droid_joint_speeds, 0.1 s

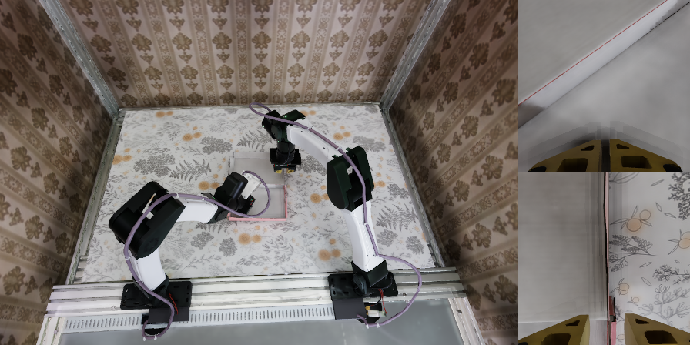R joints 29 130 113 -75 2 31, 382 -99 72, -2 -5 -100, -5 -100 5, 18. L joints -42 103 43 12 -2 0, 309 31 15, 50 -42 -76, -65 -76 -1, 0. Camera -146 25 935, 52 -3 -86, -5 -100 1

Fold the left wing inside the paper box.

[0.00, -0.01, -0.02, 0.01, 0.00, 0.00, 0.81, 0.00, 0.00, 0.00, 0.00, 0.00, 0.00, 1.00]
